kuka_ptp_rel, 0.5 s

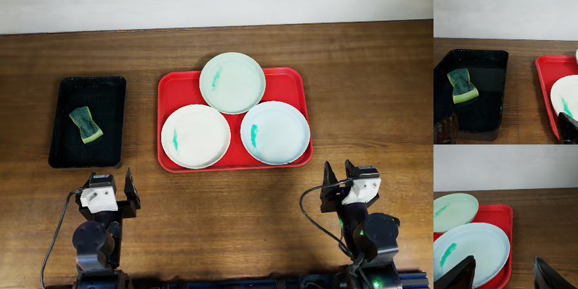R joints 5 8 2 -4 2 7, 248 -230 166, 98 5 -18, 4 -100 -6, 43. L joints 1 12 1 -1 -2 0, 251 257 155, 98 5 -21, 6 -100 1, 73. Camera 24 33 901, 36 -1 -93, -4 -100 -1

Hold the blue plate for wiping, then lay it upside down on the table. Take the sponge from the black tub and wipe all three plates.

R: PTP_REL {A1 2.34, A2 31.56, A3 16.51, A4 -8.55, A5 2.01, A6 18.70}
R: GRIP(24.0)
L: PTP_REL {A1 5.40, A2 46.02, A3 21.79, A4 5.79, A5 -3.21, A6 -4.80}
L: GRIP(72.0)
